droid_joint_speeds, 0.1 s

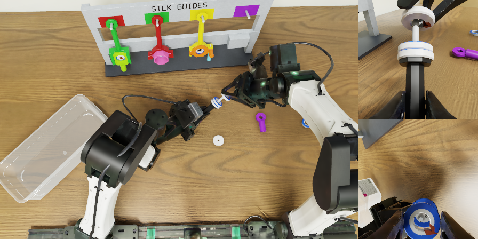R joints 4 104 69 -35 -40 26, 384 -116 115, 22 65 -72, -19 -70 -69, 33. L joints -29 126 37 77 31 8, 351 -45 57, 48 -86 -20, -87 -49 -2, 15. Camera 43 39 904, 32 -1 -95, -2 -100 0

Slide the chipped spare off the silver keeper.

[-0.13, 0.04, 0.24, -0.26, -0.04, -0.15, 1.00, 0.00, 0.00, 0.00, 0.00, 0.00, 0.00, 1.00]
